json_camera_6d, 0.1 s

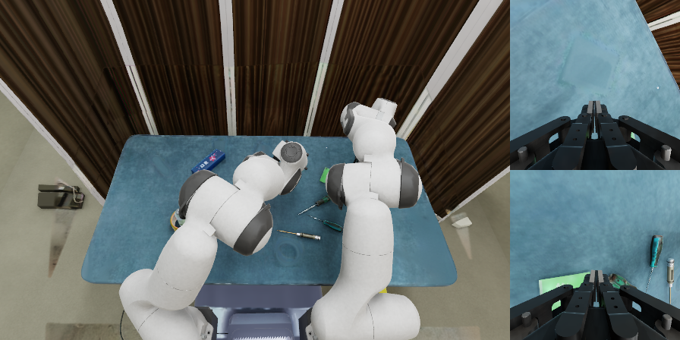R 408 24 1236, -24 84 48, -37 38 -85, 1. L 183 -12 1243, 21 13 97, 61 -79 -2, 2. Camera 1133, 1 -55 -84
{"right": {"position": [0.408, 0.024, 1.236], "rotation": [0.900, 0.378, -0.219, -0.367, 0.381, -0.849], "gripper": 0.001}, "left": {"position": [0.183, -0.012, 1.243], "rotation": [-0.767, -0.594, 0.245, 0.607, -0.794, -0.023], "gripper": 0.002}}

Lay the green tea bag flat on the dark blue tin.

{"right": {"position": [0.422, 0.035, 1.273], "rotation": [0.900, 0.369, -0.232, -0.367, 0.351, -0.861], "gripper": 0.000}, "left": {"position": [0.228, -0.019, 1.269], "rotation": [-0.846, -0.478, 0.236, 0.488, -0.873, -0.020], "gripper": 0.000}}
